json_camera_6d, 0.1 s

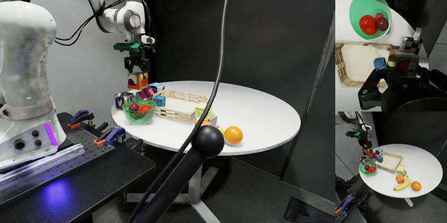R -154 -172 1102, -2 92 39, -88 -20 43, 69. Camera 437, 0 -92 -39
{"arm": {"position": [-0.154, -0.172, 1.102], "rotation": [-0.476, 0.333, -0.814, -0.879, -0.199, 0.433], "gripper": 0.069}}

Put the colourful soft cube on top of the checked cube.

{"arm": {"position": [-0.193, -0.178, 1.090], "rotation": [-0.529, 0.330, -0.782, -0.849, -0.206, 0.487], "gripper": 0.029}}
